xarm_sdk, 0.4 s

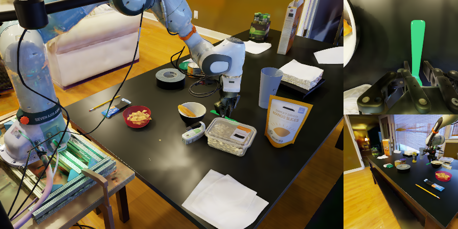R 609 -337 12, 0 0 -100, 98 -18 0, 32. Camera -312 -816 716, 63 53 -57, 65 -76 0
arm.set_servo_cartesian([609.4, -337.0, 12.2, 179.9, 0.0, 79.5])
arm.set_gripper_position(312)

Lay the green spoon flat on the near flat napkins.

arm.set_servo_cartesian([608.0, -335.5, 12.2, 179.9, 0.0, 79.5])
arm.set_gripper_position(0)
